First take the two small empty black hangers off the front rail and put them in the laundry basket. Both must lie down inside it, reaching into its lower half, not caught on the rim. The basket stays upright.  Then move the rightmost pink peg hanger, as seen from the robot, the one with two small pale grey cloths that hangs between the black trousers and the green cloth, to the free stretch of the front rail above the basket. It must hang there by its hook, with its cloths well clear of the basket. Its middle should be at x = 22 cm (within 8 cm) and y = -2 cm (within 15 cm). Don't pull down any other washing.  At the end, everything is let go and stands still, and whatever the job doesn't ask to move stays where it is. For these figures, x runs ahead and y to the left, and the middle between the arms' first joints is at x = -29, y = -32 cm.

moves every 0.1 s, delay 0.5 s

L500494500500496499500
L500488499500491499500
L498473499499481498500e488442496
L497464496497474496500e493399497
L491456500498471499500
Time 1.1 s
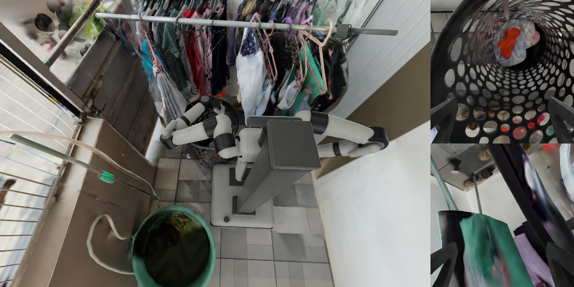C563 R596744397505562578414463535089e648655334 L505746411502600497400502504089e441687355

L488452502499470500500
L493447506502469498500
L494446507502469498500
L495448505500470496500
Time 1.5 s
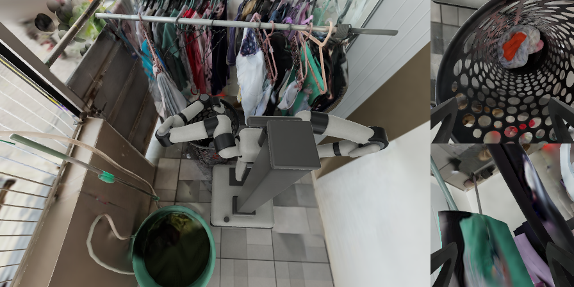C563 R596744397505562578414463535089e648655334 L506739410509599495402508483090e439675353

L495450506500470495500
L495453505499470493500
L496454505499471491500
L494454507500472490500
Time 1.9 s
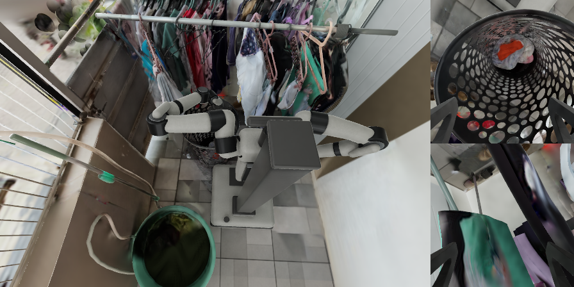C563 R596744397505562578414463535089e648655334 L503721410515599495420509441090e443641346

L492455508499472489500
L491455511499472486500e506498478
L491455513500473485500e504501481
L494453515502475483500
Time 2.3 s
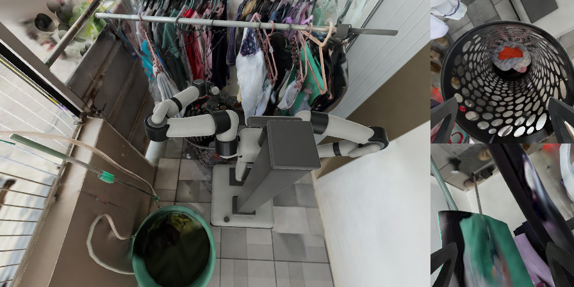C563 R596744397505562578414463535089e648655334 L503701411526597501453513413090e447630334

L495453516503476482500
L491455516502476481500
L488454518503476481500
L489454518505476481500
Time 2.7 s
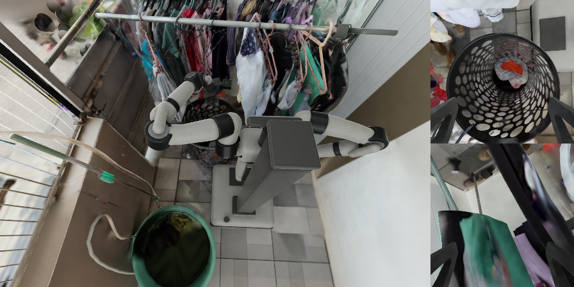C563 R596744397505562578414463535089e648655334 L499683415542590511496514401090e451626324

L489454517505475482500
L488452518507475483487
L488450519510476484487
L488450518512477487481
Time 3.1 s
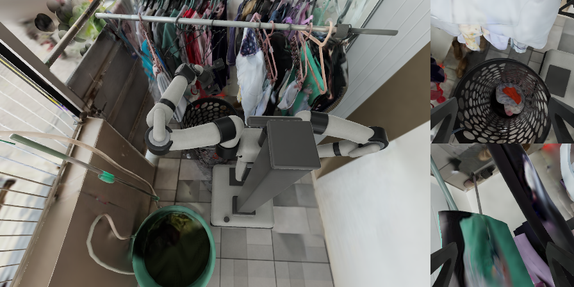C563 R596744397505562578414463535089e648655334 L498665421559575529534510406090e452625319

L488451518513477489488
L492464514510483493490
L497476509507490496500
L499489504503495498500
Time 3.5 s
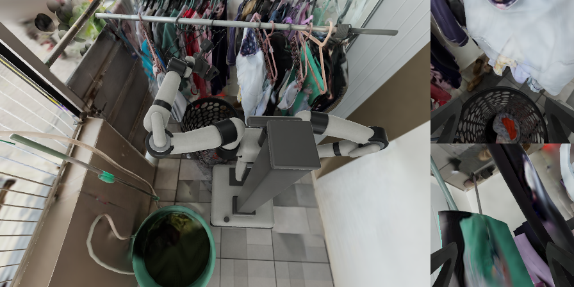C563 R596744397505562578414463535089e648655334 L493645430561555557567502426079e453625316

L500495501
L501498501
hold
hold
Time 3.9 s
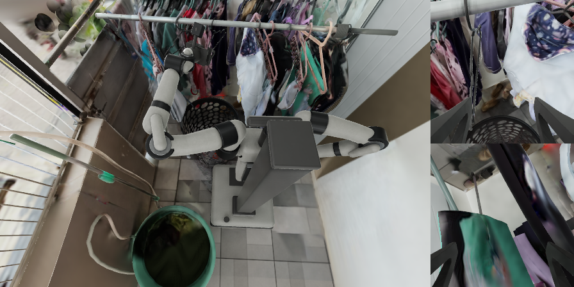C563 R596744397505562578414463535089e648655334 L489628436548537579586499448060e453625314

hold
hold
hold
hold
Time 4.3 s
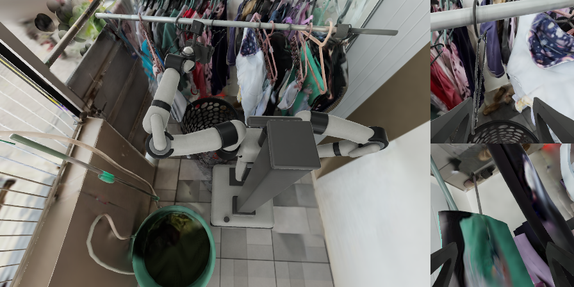C563 R596744397505562578414463535089e648655334 L489627437546535581587499451059e453625314

L498505504
L495511508
L490524518498499501500
L485536525497498501500
L488541528497499500500
L490538527497499500500
L498528523
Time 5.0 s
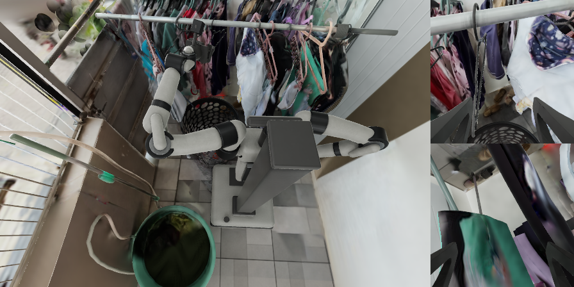C563 R596744397505562578414463535089e648655334 L489626438546534582587500451059e453625316

L505523520
L506516514
L504512509
L500507504500499501460
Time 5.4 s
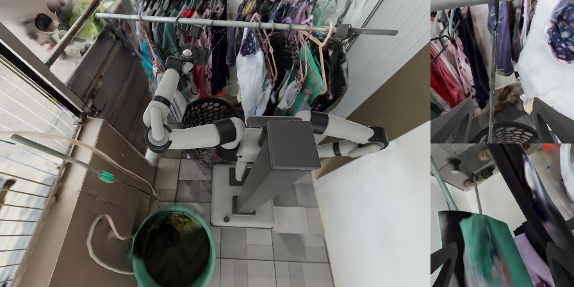C563 R596744397505562578414463535089e648655334 L485638447545536582588500452059e451626322

L499505502500499501460
L499504500499500501460
L500504500499500500477
L500503500
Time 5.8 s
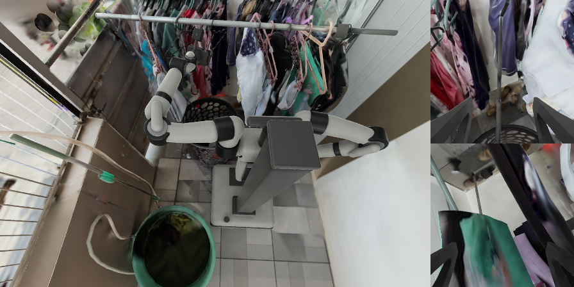C563 R596744397505562578414463535089e648655334 L486645454545536582588499452059e449628330

L500503500
L500503500
L500503500
L500503500
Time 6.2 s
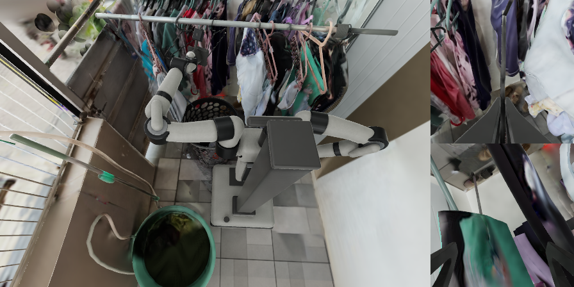C563 R596744397505562578414463535089e648655334 L486645455544536582588500453005e449628331

L500503500
L500503500
L500502500
L500502500
L500502500
L500502500
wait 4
L499500500
L499498500
L499493500
L499488499
L499485497
L499481496
L497481490
L495482485
L489481475503501500496
L488485466503501500496
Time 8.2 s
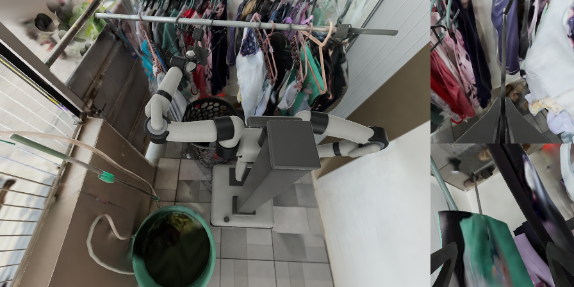C563 R596744397505562578414463535089e648655334 L486645455543538582589500454005e449628331

L488487472
L492483482504500500496
L500485491504501500496
L503488496503502501496
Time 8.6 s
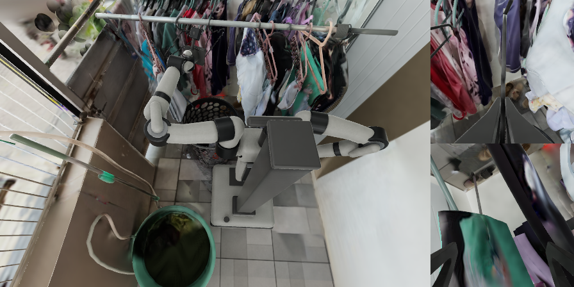C563 R596744397505562578414463535089e648655334 L483643451543539582589499454005e450627327

L503488499503501501496
L503488499503501500496
L502487499504501500496
L502487499504501500496
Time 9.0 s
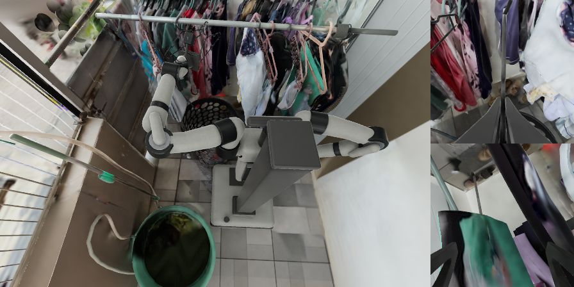C563 R596744397505562578414463535089e648655334 L478642442542539582589498455005e453626317

L502490499
L502495500
L501497500
L501498500
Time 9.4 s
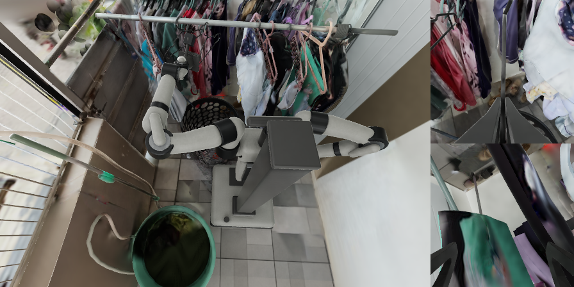C563 R596744397505562578414463535089e648655334 L478642442543539581589498454005e453626316

hold
hold
hold
hold
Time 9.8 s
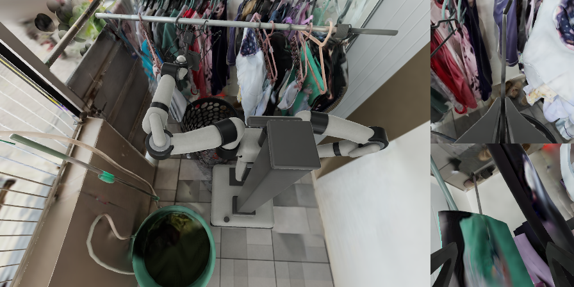C563 R596744397505562578414463535089e648655334 L478640442543538582589499454005e453626315

L500505497496501502506
L500512494492503504500
L500529490485506509500
L500543487479508512500
L502557489476508514500
L503564492476506515500
L506571494476506515500
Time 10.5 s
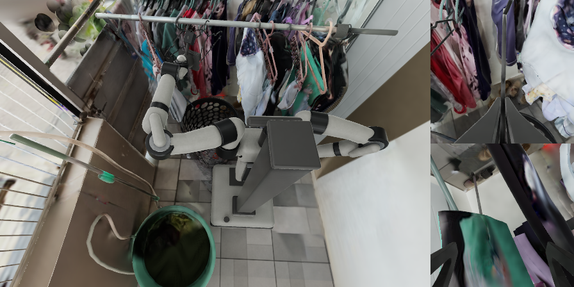C563 R596744397505562578414463535089e648655334 L479641441544540580588499452005e453626316

L511574494476507515500
L510574494477506514500
L510573495479506514500
L507572496482505513500
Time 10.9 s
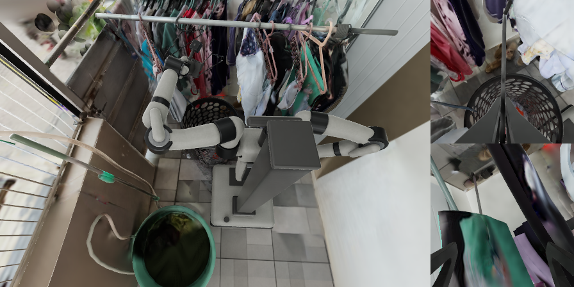C563 R596744397505562578414463535089e648655334 L478657436540568562583503444005e451626322

L507573496484504511500
L505574494486503509500
L505574494488503508500
L501572494491501507500
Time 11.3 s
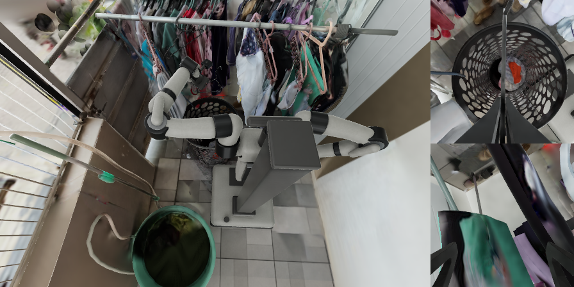C563 R596744397505562578414463535089e648655334 L481686433525591533577502436005e447632339

L502572494493501505500
L500574494495500503500
L501574494497500502500
L500573493497500502500
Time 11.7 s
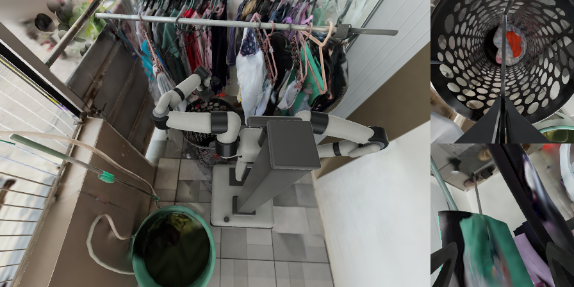C563 R596744397505562578414463535089e648655334 L483714431511598513572501431005e445645356

L501573492497500502500
L502573493497500502500
L503574492496500502500
L503574492497500502500
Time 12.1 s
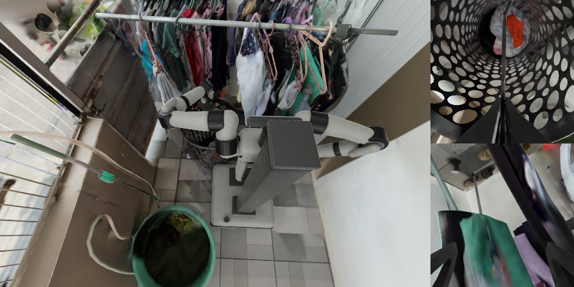C563 R596744397505562578414463535089e648655334 L483742430505600506572501430005e446660365

L505573491497501501500
L505573489496501501500
L506573489496500501500
L507567490
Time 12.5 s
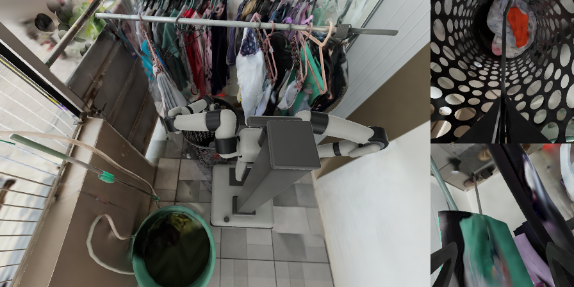C563 R596744397505562578414463535089e648655334 L482770428502600503572501431005e449676370

L509562490497500499500
L507548495
L507539497
L507526497
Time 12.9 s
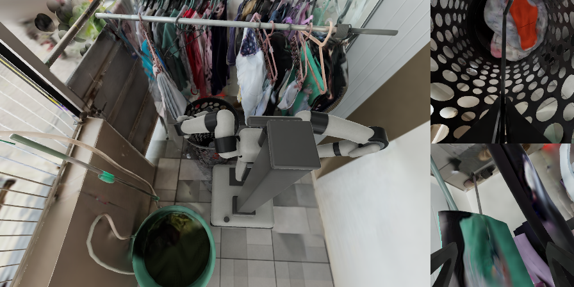C563 R596744397505562578414463535089e648655334 L481799427498600501572502431005e457693373

L506517497
L504509497
L502505497
L502503497
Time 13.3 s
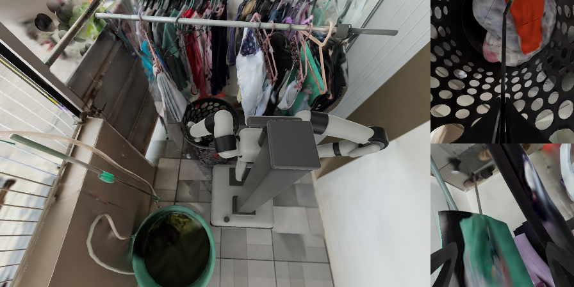C563 R596744397505562578414463535089e648655334 L482821425497600498572500431005e467707375

L501503497
L501502497
L501502496
L501502497
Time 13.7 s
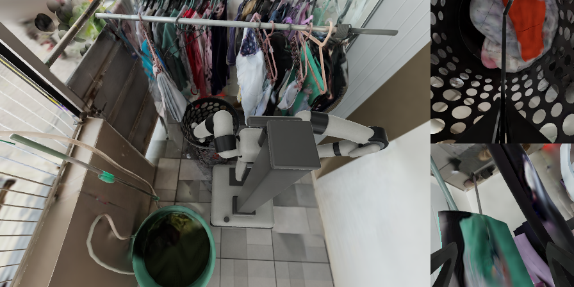C563 R596744397505562578414463535089e648655334 L483826425498600498572500430005e472710376

L500502497
hold
hold
hold
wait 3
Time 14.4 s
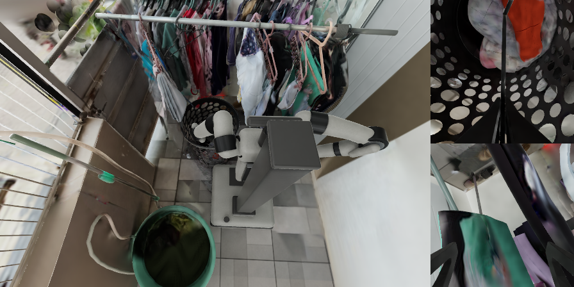C563 R596744397505562578414463535089e648655334 L483827425498600498572500430005e472710376

hold
L500500500500500501540
L500500500500500501540
L500500501500501500528
L498500500500500500508
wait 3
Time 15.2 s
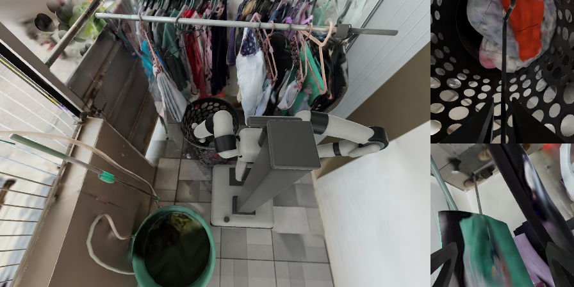C563 R596744397505562578414463535089e648655334 L484827425498600498572499430027e472711376

hold
hold
hold
hold
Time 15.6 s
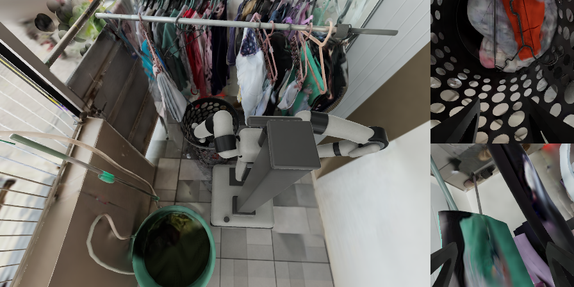C563 R596744397505562578414463535089e648655334 L483827425498600498572500430045e472711376

L500490501
L500482502
L497461504502500500500
L495445506
L491435508502500501500
L489434508502500501500
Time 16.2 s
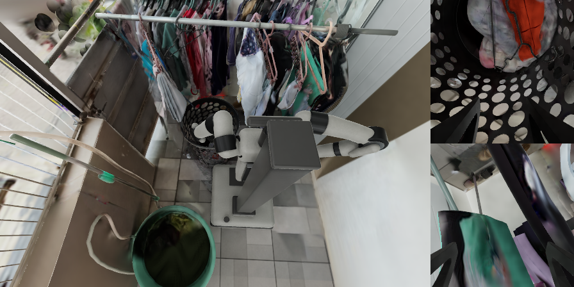C563 R596744397505562578414463535089e648655334 L484827424498600497572499430045e471710376

L492434506502500501500
L493434504502500501500
L494434504
L493434506502500500500e483464489
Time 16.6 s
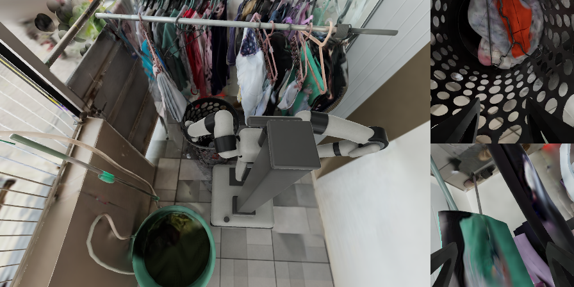C563 R596744397505562578414463535089e648655334 L486810425501600498572498431045e462701374

L494433507e486464489
L495434504502500499500
L497434504503500499500
L496433505503499499500
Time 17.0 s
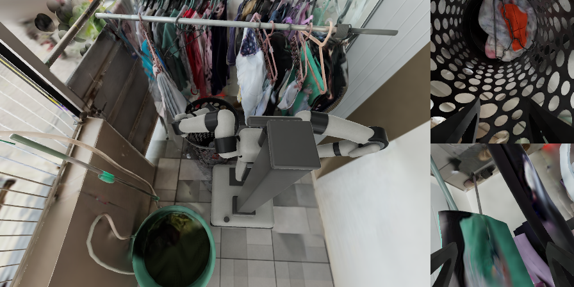C563 R596744397505562578414463535089e648655334 L485784427502600500572498430045e452685372

L496432506504500498500
L495432505504501496500
L494433503505500495500
L492432504508500495500
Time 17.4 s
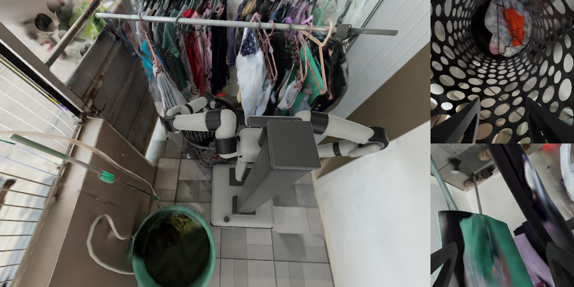C563 R596744397505562578414463535089e648655334 L484758428503600502571499430045e447670368

L493433504509501492500
L492433504510501491500
L490433503511501490500
L491433502512502489500
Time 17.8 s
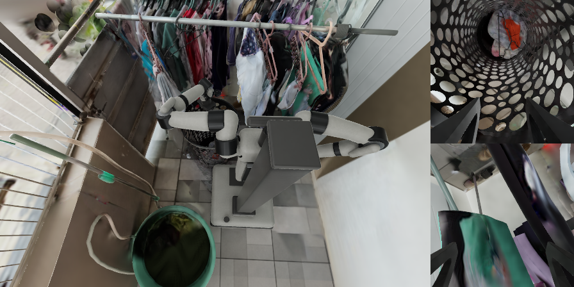C563 R596744397505562578414463535089e648655334 L483731430509599507571499430045e445654362

L489433502513502488500
L489433502514501488500
L487433503514500488500
L489432502513502488500
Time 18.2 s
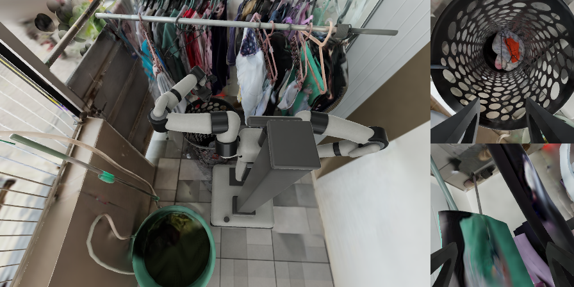C563 R596744397505562578414463535089e648655334 L481704432522596519570498428045e445639348

L487433504513502488500
L486435505513501488500
L479443509513500488500
L473448512512499489500
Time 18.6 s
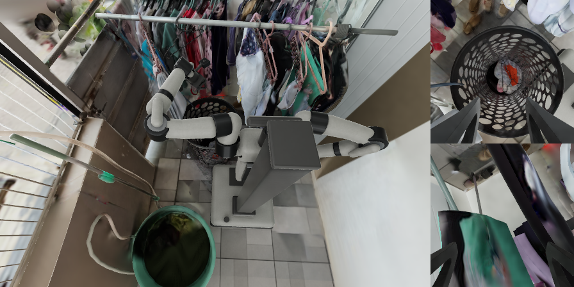C563 R596744397505562578414463535089e648655334 L478677434540585534567498426045e448629333

L463457518511497489509
L461462523510497490509
L458472525508497490511
L458475526508497491507
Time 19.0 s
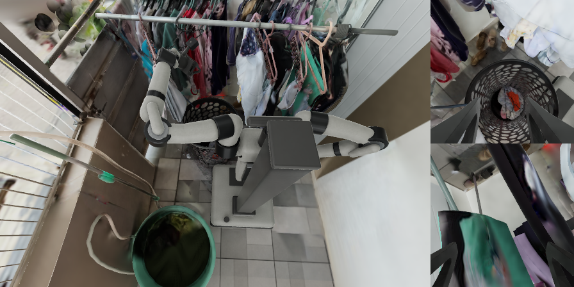C563 R596744397505562578414463535089e648655334 L473651436555569546565499424045e450626327

L468484520505497493505
L481491513503499495500
L495498506
L499501503
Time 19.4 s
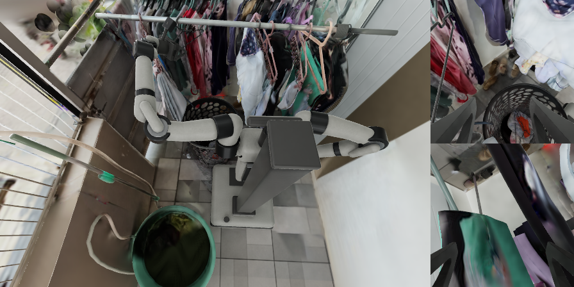C563 R596744397505562578414463535089e648655334 L457632444561552560569501428054e449627331

hold
hold
hold
hold
